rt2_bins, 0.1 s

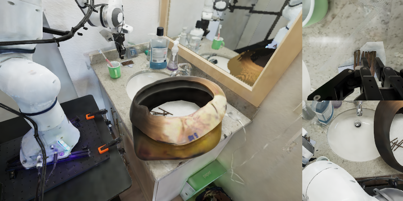R 467 413 64, 1 -1 -100, 2 100 -1, 16. Camera 128 -498 565, 40 60 -69, 85 -52 3

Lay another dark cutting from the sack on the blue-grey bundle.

0 128 116 132 128 128 136 209
